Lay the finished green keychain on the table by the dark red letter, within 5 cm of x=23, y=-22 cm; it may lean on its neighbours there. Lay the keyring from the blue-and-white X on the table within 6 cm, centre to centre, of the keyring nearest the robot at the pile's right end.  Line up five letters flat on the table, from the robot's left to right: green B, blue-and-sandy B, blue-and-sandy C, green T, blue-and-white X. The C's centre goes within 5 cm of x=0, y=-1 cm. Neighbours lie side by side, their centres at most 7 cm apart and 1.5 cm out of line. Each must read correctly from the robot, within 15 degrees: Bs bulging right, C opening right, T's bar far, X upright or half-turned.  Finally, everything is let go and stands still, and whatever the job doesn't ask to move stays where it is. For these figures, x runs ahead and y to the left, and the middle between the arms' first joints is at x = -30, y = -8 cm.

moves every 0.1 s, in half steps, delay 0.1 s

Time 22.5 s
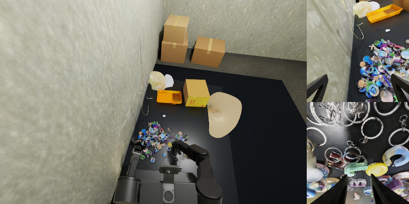C552 R556862381492595529404500471037e590758325 L466801372505540592594528482099e437792255

R496504496
R498504496
R498504496
R498504496
R498502496
R498502496
R498502496
R498502496
R498502496
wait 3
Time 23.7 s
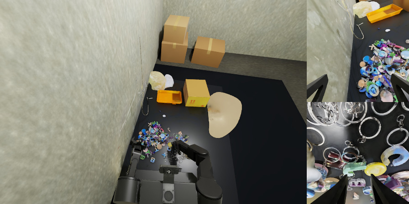C552 R556862380491595529404500471037e590758325 L466801372505540592594528482099e437792255

hold
R477502491498484498500e490498505
R424502462491446490500e467490518
R375504419483400477500e436480532
R350496390478368469500e408470543
R369490383478362463500e396466544
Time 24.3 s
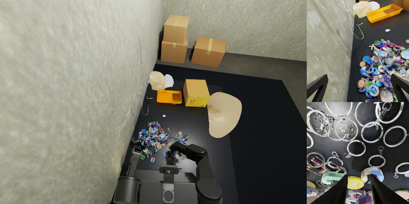C552 R546864368493599515427505432037e585757327 L466801372505540592594528482099e437792255

R436492399482384457500e412468533
R493496440492426464500e445478519
R503496486499468484500e474488509
R499492510504490496500
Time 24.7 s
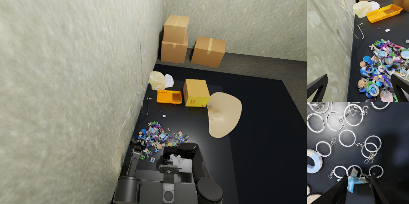C552 R534864350510599502486503401037e571752333 L466801372505540592594528482099e437792255

R497492518504496498500
R497492516
R495492518504496498500
R493492516
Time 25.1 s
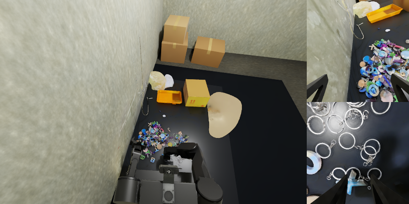C552 R535864349511599501488503401037e571752333 L466801372505540592594528482099e437792255

R493494514
R494498506
hold
hold
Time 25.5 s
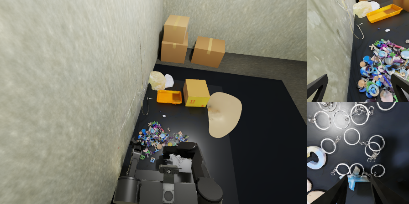C552 R534863351511599503489504401037e570751333 L466801372505540592594528482099e437792255

hold
hold
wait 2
R500506502
R502512504
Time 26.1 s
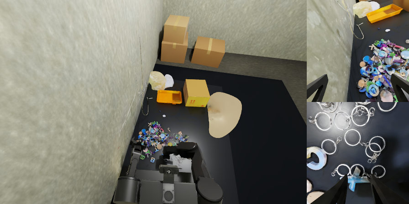C552 R534863351511599503490504401037e570751333 L466801372505540592594528482099e437792255

R502516504
R502518498
R502516494
R500516492
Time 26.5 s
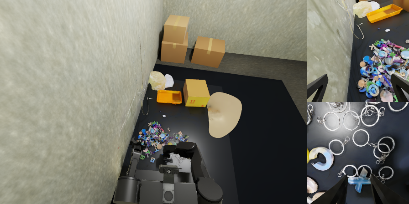C552 R534864355512599505490506401037e568752333 L466801372505540592594528482099e437792255

R499518486
R499518482
R499518476
R499518474
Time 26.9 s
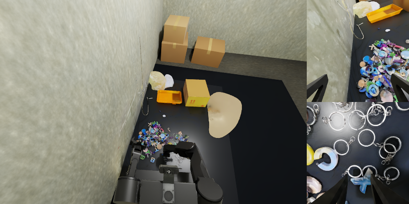C552 R535864357512599506490507401037e567752333 L466801372505540592594528482099e437792255

R497516476
R497514476
R497512480e508514492
R497506490
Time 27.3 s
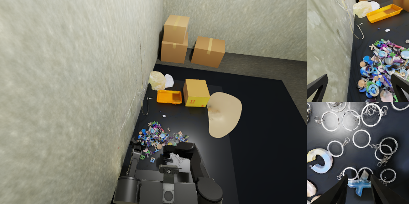C552 R534866354512599505492506401037e567753333 L466801372505540592594528482099e437792255

R498502496
R506498504
R508498504
R508498504
R502498504
R504498502
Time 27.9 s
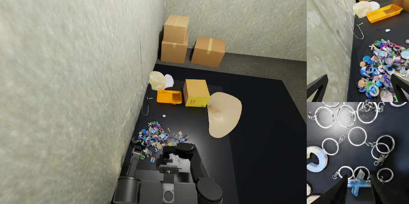C552 R533866353511599504491505401037e567754332 L466801372505540592594528482099e437792255

R504500502
R504500502
R504500502
R506500500
R504492502
R504486500
R504490496
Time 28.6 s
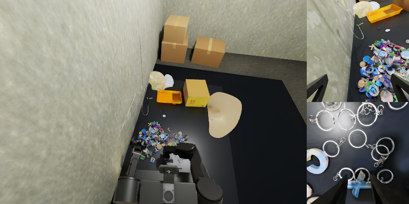C552 R535866353512599504490505401037e568754332 L466801372505540592594528482099e437792255

R501496490
R500496498
R500500500
R496504502
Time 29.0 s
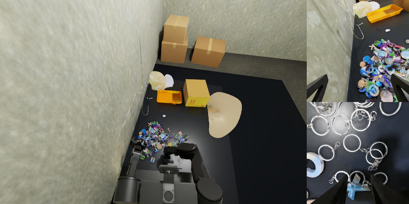C552 R536866351512599503490504401037e570754332 L466801372505540592594528482099e437792255

R496506500
R496504502
R494502504
R492500504
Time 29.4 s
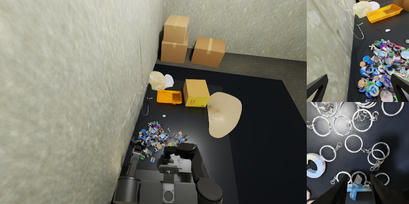C552 R536866352512599503489504401037e570754332 L466801372505540592594528482099e437792255

R492498506
R492498504
R492498504
R492500502
R492500500
R492500500
R492498498
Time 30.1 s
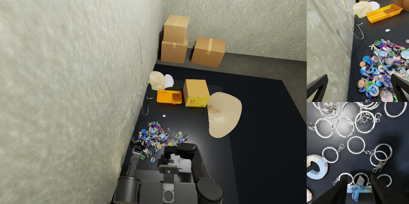C552 R536866353512599504489505401037e570754332 L466801372505540592594528482099e437792255

R494498500
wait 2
R494500496
R488500497
R490500497
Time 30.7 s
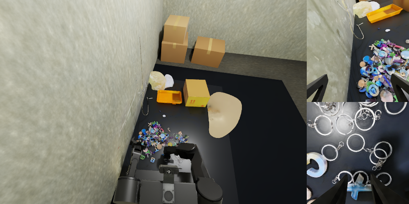C552 R535866353512599504490505401037e569754332 L466801372505540592594528482099e437792255

R494500498
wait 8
R502506496
R502512494
R500516492
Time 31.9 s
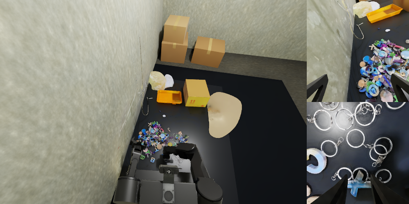C552 R534866353512599504490505401037e568754332 L466801372505540592594528482099e437792255

R495518488
R492512492
R490506497
R494504498
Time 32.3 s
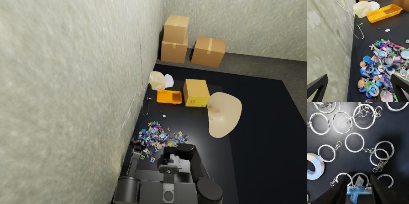C552 R535868353512599504489505401037e567755331 L466801372505540592594528482099e437792255

R494504498
R492504494
R492504492
R490502493
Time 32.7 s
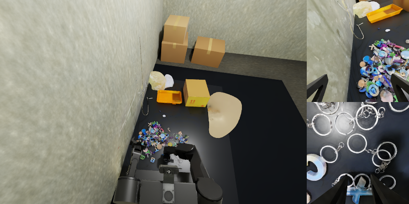C552 R536869353512599504489506401037e567756331 L466801372505540592594528482099e437792255

R490502493
R490502493
R494502494
R498502496
hold
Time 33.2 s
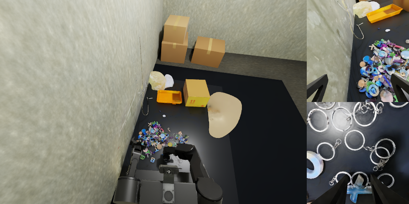C552 R535869353512599504490505401037e566756331 L466801372505540592594528482099e437792255

hold
hold
R500500500500500500483
R500500498500500500482
R500500500500500500491
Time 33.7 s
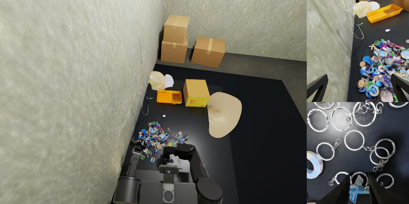C552 R534869353512599504490505401028e566756331 L466801372505540592594528482099e437792255

R500500500500500500493
R500500500502500500493
R500500500500500500493
R504490508502500500490
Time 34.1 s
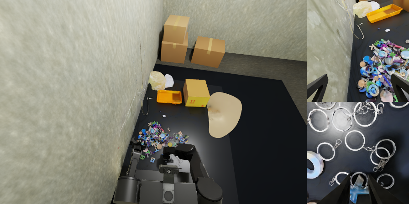C552 R535869353512599505490506401027e566756331 L466801372505540592594528482099e437792255

R509480522
R509468522504502500490
R511464521
R511458511500502500490
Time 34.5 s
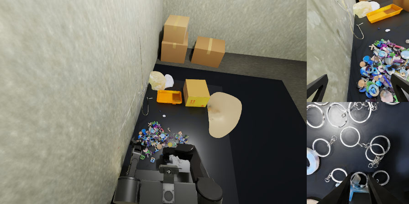C552 R533868351512599504491505401027e567755331 L466801372505540592594528482099e437792255

R510456503500502502490
R508470500
R510482503
R511488517
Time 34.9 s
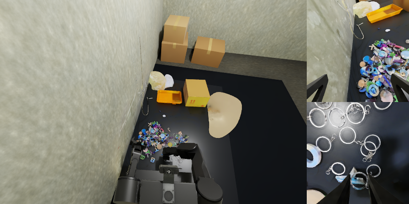C552 R533863349511599503492504400027e571753333 L466801372505540592594528482099e437792255

R513488519
R515488519
R515488519
R513488519
R509492514
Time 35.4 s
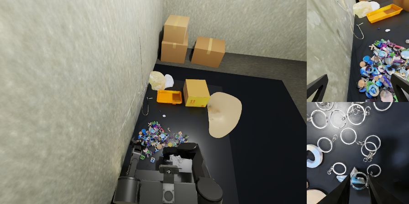C552 R534862350511599504491505401027e572752333 L466801372505540592594528482099e437792255

R502496504
hold
hold
hold
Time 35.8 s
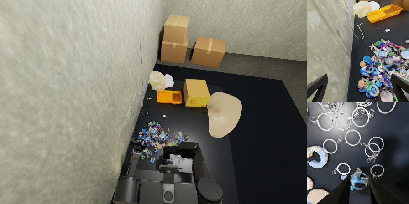C552 R534862351511599504491505401027e573751333 L466801372505540592594528482099e437792255

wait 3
R519506477496506498490
R538510454494512498490
R549514439492512500490
R550512433492514500490
R544510425492514502490
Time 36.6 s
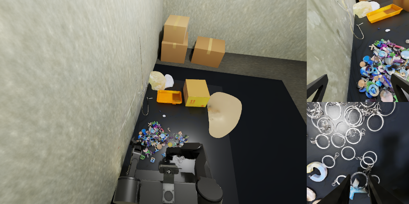C552 R542861348513599503482505402027e581751332 L466801372505540592594528482099e437792255

R541514414490514505490
R530514426490510503490
R530516430490510503490
R530516434492512504490
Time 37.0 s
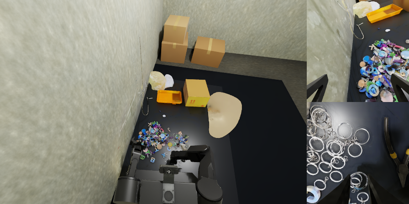C552 R552862338512599499472503404027e593752328 L466801372505540592594528482099e437792255

R544518423492516502490
R533530436492510500490
R506534456494502502490
R487532479
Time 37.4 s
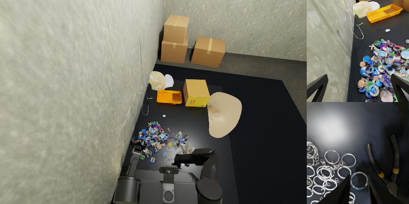C552 R559864330511599496464501407027e599753324 L466801372505540592594528482099e437792255

R487530489
R483526491
R483522489
R485518487498496502514
